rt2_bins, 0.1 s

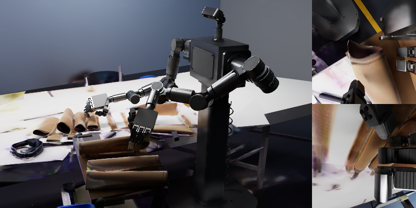R 595 -567 -48, 11 -40 -91, -89 37 -27, 0, tips -64 -93 105, -74 -124 140, -32 -94 96, -6 -90 64. L 525 168 97, 16 -56 -82, 11 83 -54, 86, tips -58 65 140, -77 161 130, -56 188 129, -11 105 32. Camera 946 1615 822, -32 -88 -34, -94 34 0

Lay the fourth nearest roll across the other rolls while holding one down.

0 127 128 129 128 128 128 255 128 128 128 128 127 128 128 128 128 128 128 128 128 129 132 128 128 128 79 128 128 128 128 128 128 128 128 128 128 128 128
